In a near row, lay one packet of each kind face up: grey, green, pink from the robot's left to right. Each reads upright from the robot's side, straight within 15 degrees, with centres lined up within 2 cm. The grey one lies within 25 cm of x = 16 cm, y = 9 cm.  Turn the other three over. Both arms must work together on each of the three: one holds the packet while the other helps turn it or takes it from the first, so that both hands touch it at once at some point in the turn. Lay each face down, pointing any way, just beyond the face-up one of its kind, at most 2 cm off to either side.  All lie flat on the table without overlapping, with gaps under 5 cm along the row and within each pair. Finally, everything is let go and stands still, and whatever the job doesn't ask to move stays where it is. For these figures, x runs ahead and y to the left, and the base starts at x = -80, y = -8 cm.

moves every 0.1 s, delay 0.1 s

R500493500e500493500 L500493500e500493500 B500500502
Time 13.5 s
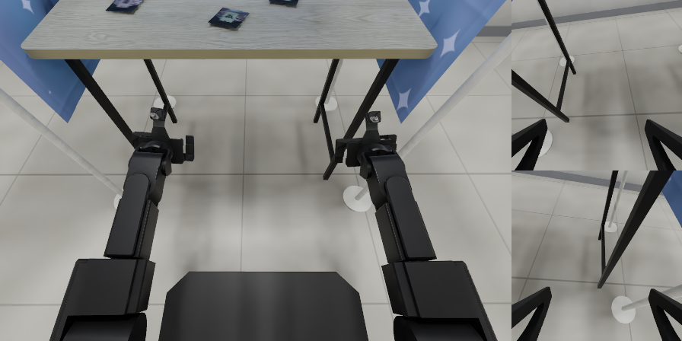C560 R574628352508553584599486500099e582605235 L443627353493552585599512500099e435605235

R501486500e500486500 L499487498e500486499
R501479500e500479500 L499481499e500479499
R501473500e500473500 L500475499e500473499
R501469500e500469500 L500470498e500469499
R501465500e500465500 L500466498e500465499
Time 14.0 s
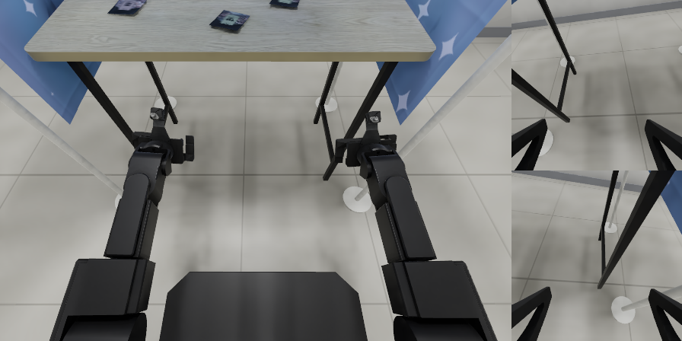C560 R573627350507553584599486501099e581604233 L441626351493553585599512501099e435605233

R500461501e500461500 L500462499e500461499
R500459501e500457500 L501459500e501458499
R501460501e500454500 L501458500e501454499
R501459501e499450499 L501458500e501450499
R500459501e498446499 L500457501e502446499
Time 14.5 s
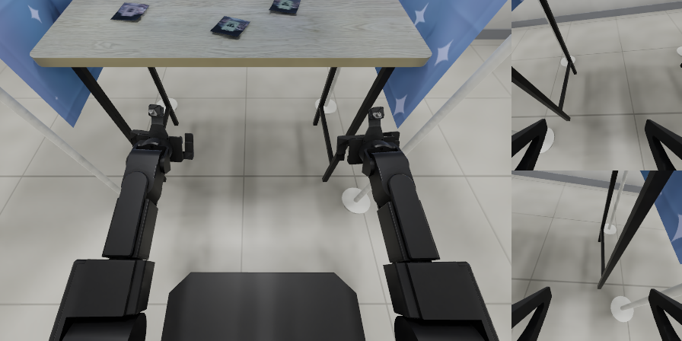C560 R574622352507554584599486501099e583603235 L443622352493554584599511502099e436603234

R500458502e497442499 L500457501e503442499
R500458502e496438499 L500456502e504439498
R501458502e495435499 L500455502e505435498
R500464503e494438499 L501461503e506438498
R500471504e493441499 L501467503e507441498
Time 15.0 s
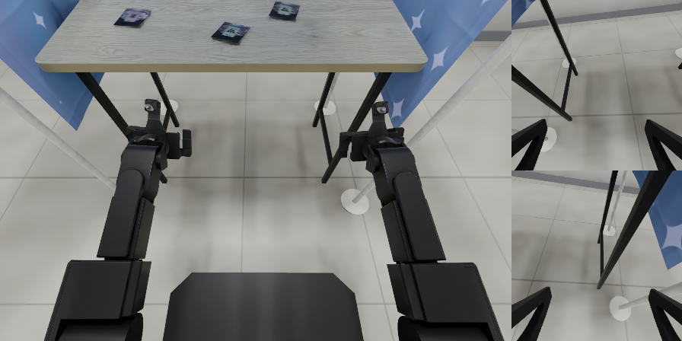C560 R572622347507554584599486501099e582606231 L441621347493554584599511501099e433606231

R500469503e492438499 L501466503e507438498
R500473502e492441499 L500470502e507441498
R500467503e492437499 L500466502e507437498
R500471502e492440499 L500469502e507440498
R500466503e492436499 L500464502e507436498
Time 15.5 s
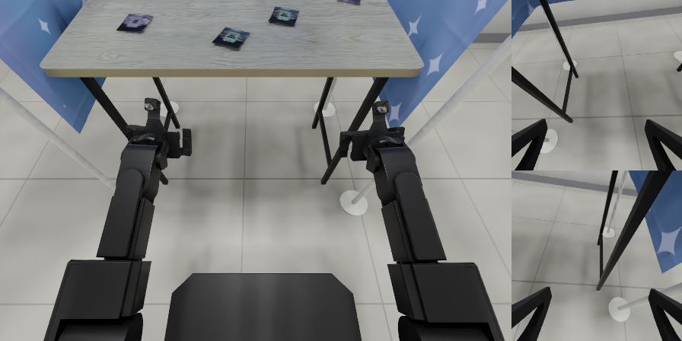C560 R572621349508554584599486500099e581605232 L441620350493554584599511500099e431605233

R500470503e492439499 L500468502e508439498
R500472503e492442499 L500470503e508442498
R500469503e492438499 L500467503e508438498
R500472502e492441499 L500470502e508441498
R500468503e492437499 L500466502e508437498
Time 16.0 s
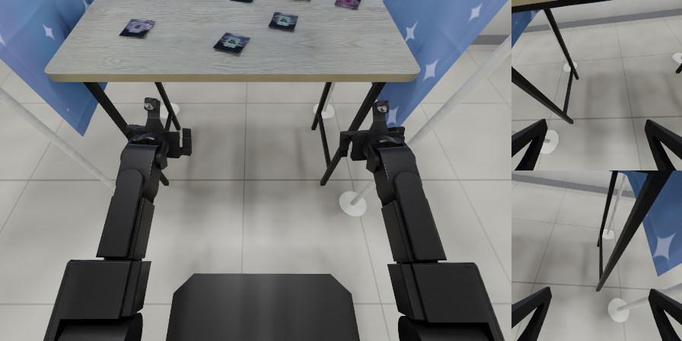C560 R571621349508554584599486500099e580606233 L440621351493553584599511500099e430606234

R500471502e493440499 L500470502e508440498
R500467503e492436499 L500465502e508436498
R500471503e492439499 L500468502e508439498
R500473503e492442499 L500471503e508442498
R500469503e492438499 L500467503e508438498
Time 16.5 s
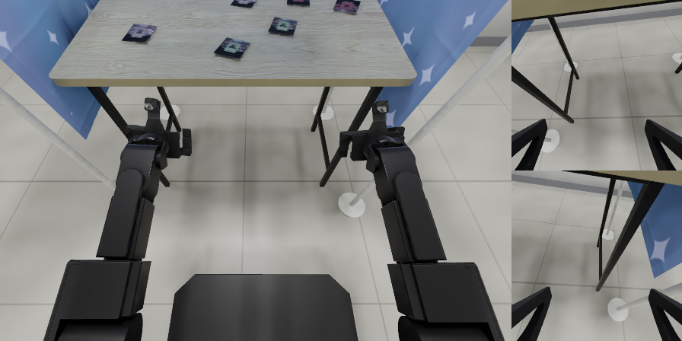C559 R573619351508553584599486499099e582604234 L442618353494553585599511500099e432604236

R501473502e492441499 L500470502e508441498
R500468502e492437499 L500466502e508437498
R501471502e492440499 L500470502e508440498
R500467503e492436499 L500465502e508436498
R500470503e492439499 L500468502e508439498
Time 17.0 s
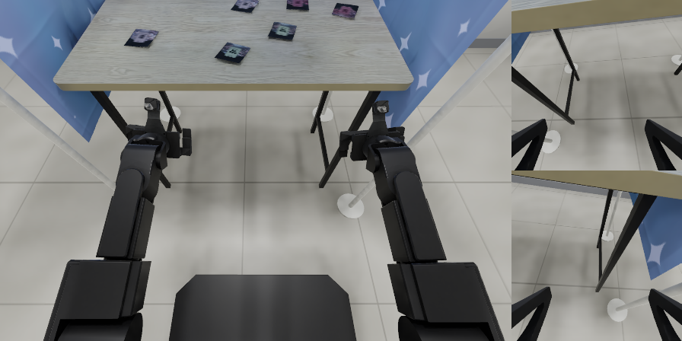C560 R573620349508554584599486500099e582604232 L442619350493554584599511501099e433605233

R500473503e492442499 L500471503e508442498
R500469503e492438499 L500467503e508438498
R501473502e492441499 L500471502e508441498
R500468502e492437499 L500466502e508437498
R501471502e492440499 L500469502e508440498
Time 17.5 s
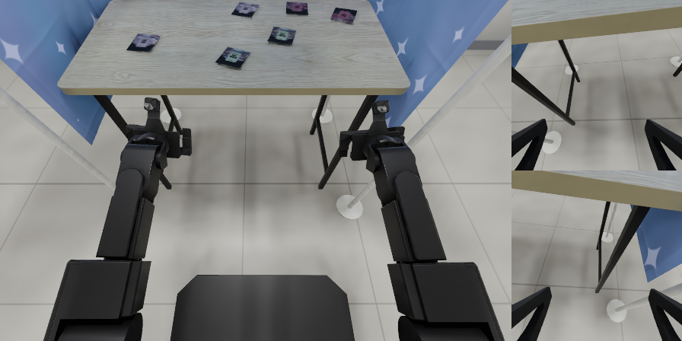C560 R570622351507554584599486501099e581606235 L439621351492553584599511502099e431607234

R500467503e492436499 L500466502e508436498
R501471502e492439499 L500468502e508439498
R500473503e492442499 L500471503e508442498
R500470502e492438499 L500467502e508438498
R501473502e493441499 L499471502e508441498
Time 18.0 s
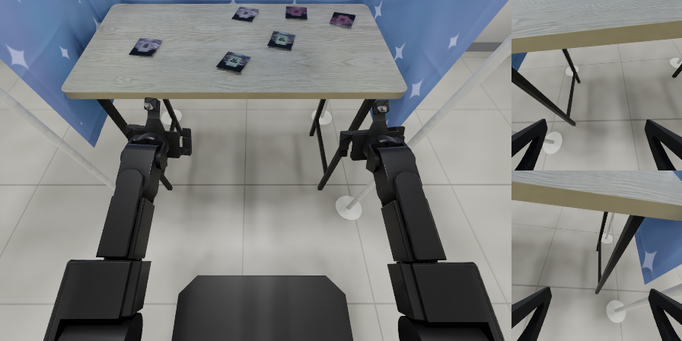C559 R574619353507553584599486500099e584604236 L443618353493553584599511501099e434604237

R500469502e492437499 L499467502e508437498
R500472502e492440499 L499470502e508440498
R500468503e492436499 L499466502e508436498
R500471502e492439499 L499469502e508439498
R500474503e492442499 L500471502e508442498
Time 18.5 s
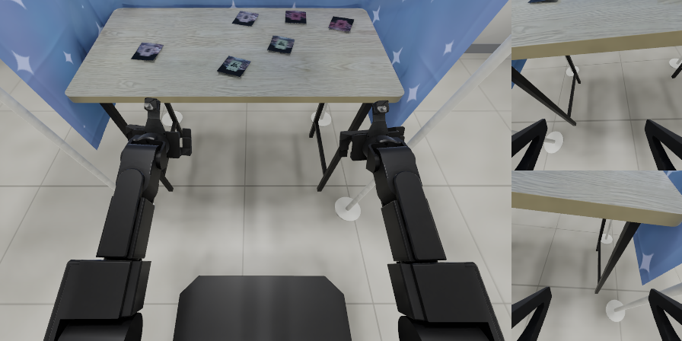C560 R572622349508554584599486499099e581606232 L441621350494554584599511500099e431607234

R500470502e492438499 L500467502e508438498
R501473502e493441499 L499471502e508441498
R500468502e492437499 L500467502e508437498
R500471502e492440499 L499470502e508440498
R500467503e492436499 L500466502e508436498
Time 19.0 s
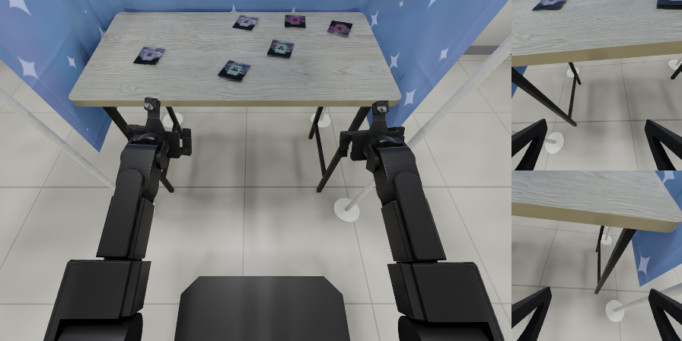C560 R572624345507554584599486500099e581608229 L441623346493553584599511501099e432609229

R500470502e492439499 L499469502e508439498
R500473503e492442499 L500471502e508442498
R500469503e492438499 L500467502e508438498
R500473502e492441499 L499471502e508441498
R500468502e492437498 L500467502e508437498
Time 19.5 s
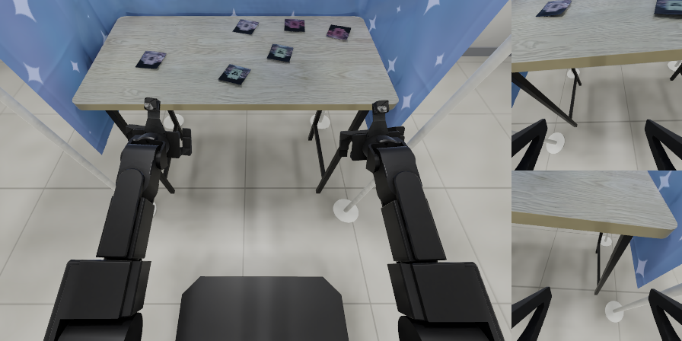C560 R569616345508553584599486499099e577601229 L438615347494553584599511500099e428601231

R500471502e492440499 L499470502e508440498
R500467503e492436499 L500466502e508436498
R500471502e492439499 L499469502e508439498
R500473503e492442499 L500471503e508442498
R500469502e493438499 L499467502e508438498
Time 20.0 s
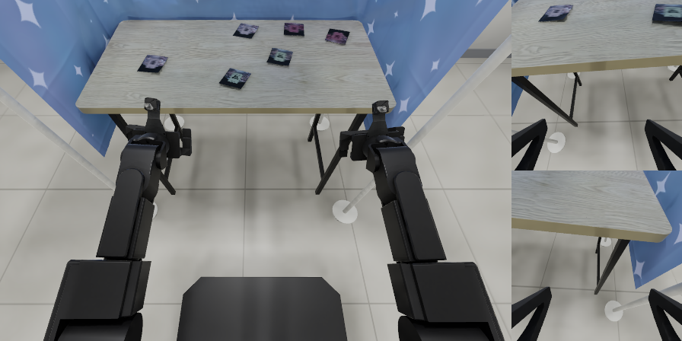C560 R573621347508554584599486500099e583606230 L442620348493553584599511500099e433606231

R500473502e493441498 L499470502e508441498
R500469502e492437498 L499467502e508437498
R500471502e492440498 L499470502e508440498
R501467502e492436498 L499466502e508436498
R501471502e492439498 L499469502e508439498
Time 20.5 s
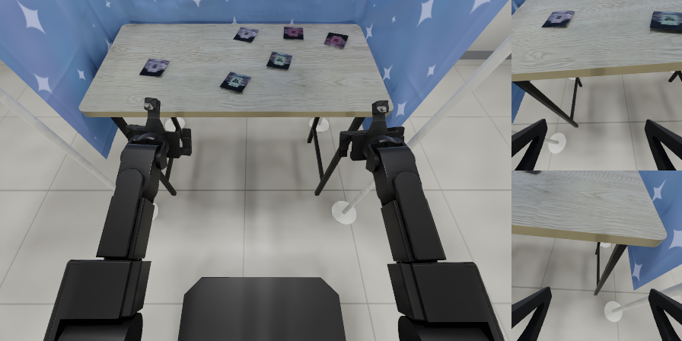C560 R570624347508554584599486499099e580609230 L440623348494554584599511500099e430609232

R501473503e492442498 L500471502e508442498
R501470502e492438498 L499467502e508438498
R501473502e492441498 L499471502e508441498
R501469502e492437498 L499467502e508437498
R501472502e492440498 L499470502e508440498
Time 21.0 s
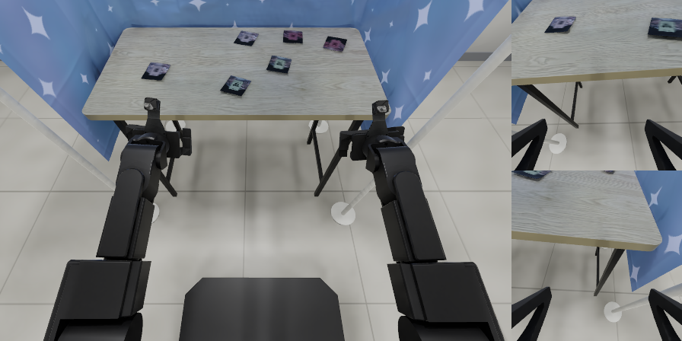C559 R572618349508554584599486499099e582602232 L442617350494553584599511500099e432603234

R501468502e492436498 L499466502e508436498
R501471502e492439498 L499469502e508439498
R501474503e492442498 L500471502e508442498
R501470502e492438498 L500468502e508438498
R501473501e492441498 L499471502e508441498
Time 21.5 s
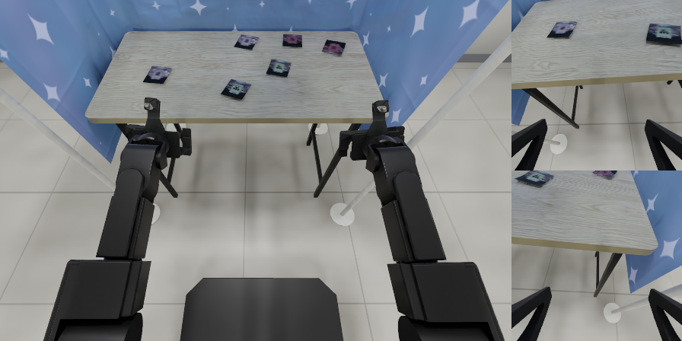C560 R573621353507553584599486500099e583606236 L442620353493553584599511501099e433606237

R501474502e492443498 L500473502e508443498
R501478502e492446498 L499476502e508446498
R500481501e492449499 L499479501e508449498
R500483501e493452499 L499482500e507452498
R501483501e493454499 L499483500e507454498
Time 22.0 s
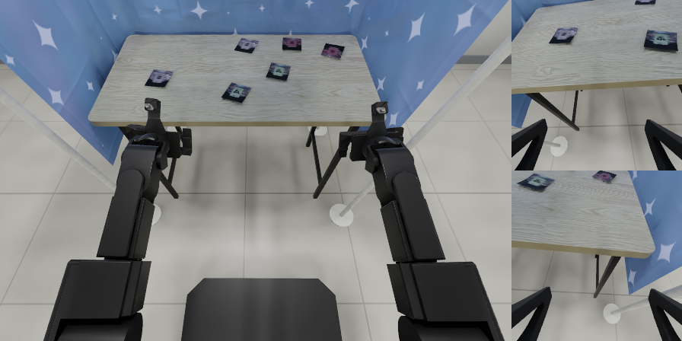C560 R574626353508553585599486499099e583610236 L443624355494552585599512499099e433610237

R500483500e493457498 L499484500e507457498
R501482500e494460498 L499484500e506460498
R500482500e494463498 L499483499e506463498
R499484500e494466499 L500483499e506466498
R498484500e494469499 L501484499e506469498
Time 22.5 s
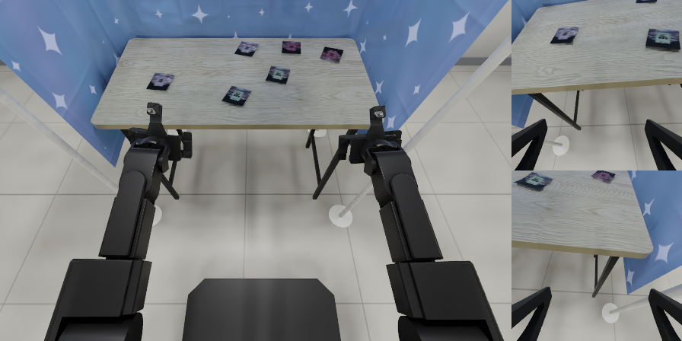C560 R572626349508553584599485499099e580606232 L440624351494552585599513500099e431606233

R498484499e495472499 L502485499e504472498
R500483499e497474499 L500484499e503474499
R500483500e498477499 L500483500e501477499
R500484500e499480500 L500483500e501480500
R499485500e499483499 L501485500e501483500
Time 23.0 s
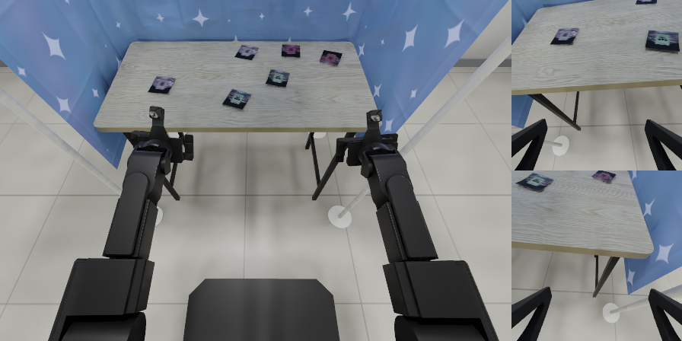C560 R570626351508553584599486500099e578604234 L439624353494553585599512500099e431604235

R500488500e499486499 L501488500e501486500
R500491500e499489500 L501490500e501489500
R500494500 L501493500
R499496500 L501495501
R499497501 L501497501
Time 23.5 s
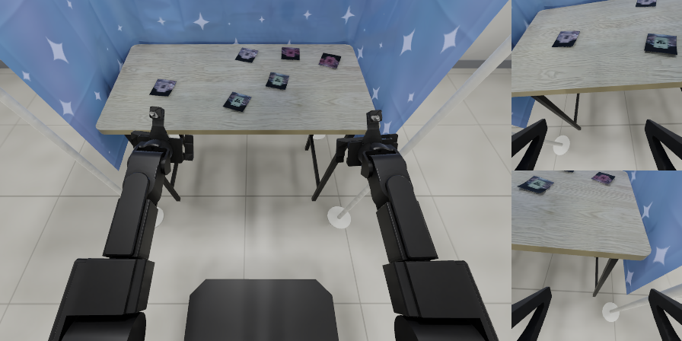C560 R572632350508554584599486500099e579609233 L440630352494553585599512500099e433609234

R499497501 L501497500
R499497501 L501497500
R499497500 L501497501
R499497500 L501498500
R499498501 L501498500
L501498500
L501498500
L501498500
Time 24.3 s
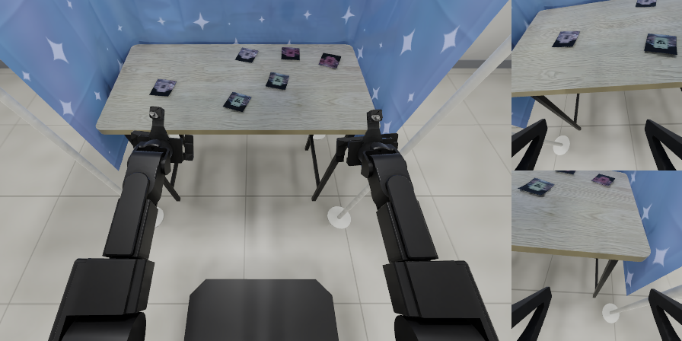C560 R572631351508553584599486500099e579609234 L440630352494553585599512500099e432609235

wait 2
B505501500
B510502500
B514502500
B518503500
B520504500
B521504500
B521504500
B521504500
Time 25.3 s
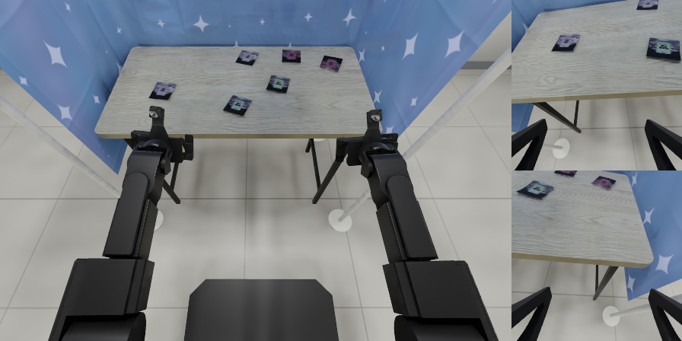C560 R572629352507553584599486500099e580608234 L440628353493552585599512500099e433608235

B521504500
B521504500
B521504500
B521504500
B521504500
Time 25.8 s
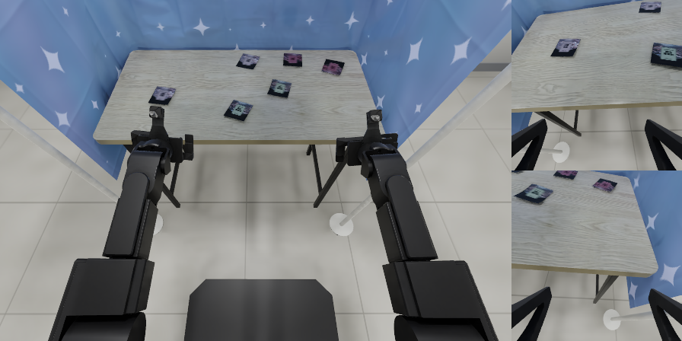C560 R573629352508553584599486499099e580607234 L441628354494552585599512500099e433608236

B521504500
B521504500
B521504500
B520504500
B520504500
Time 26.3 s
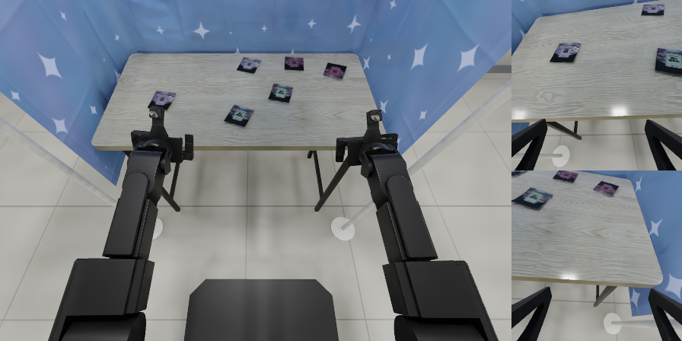C560 R574630349510553584599486498099e579608232 L442628353495552585599512498099e432608236

B520504500
B521504500
B521504500
B521504500
B521504500
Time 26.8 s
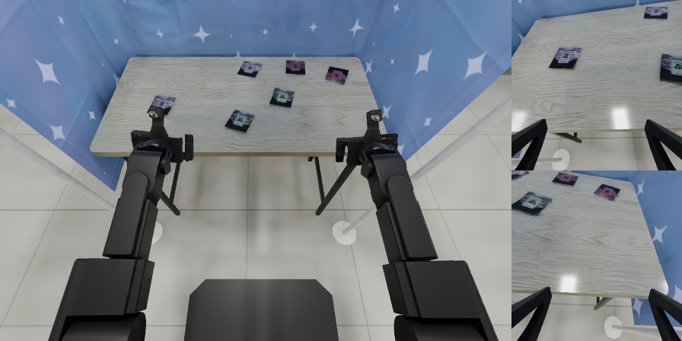C560 R574628345508553584599486500099e581606228 L442626347493552585599512500099e435606229

B521504500
B521504500
B521504500
B521504500
B521504500
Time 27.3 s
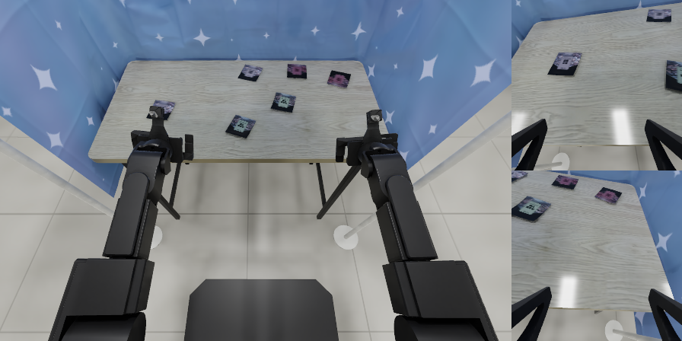C560 R572626350509553584599486499099e579604233 L441625353494552585599512499099e432604235

B520504500
B520504500
B520504500
B521504500
B521504500
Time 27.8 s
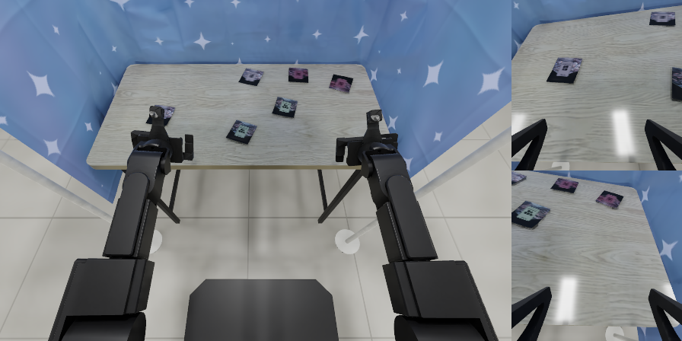C560 R574628349508553584599486499099e581606231 L442627351494553585599512499099e434606233

B521504500
B521504500
B521504500
B521504500
B521504500
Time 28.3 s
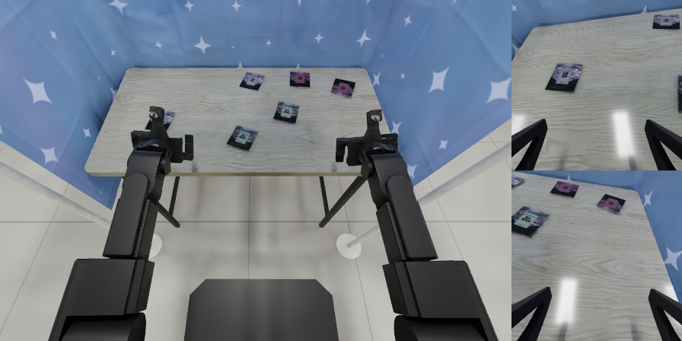C560 R572628351508553584599486500099e580606234 L440627352493553585599512500099e433606235

B521504500
B521504500
B520504500
B520504500
B520504500
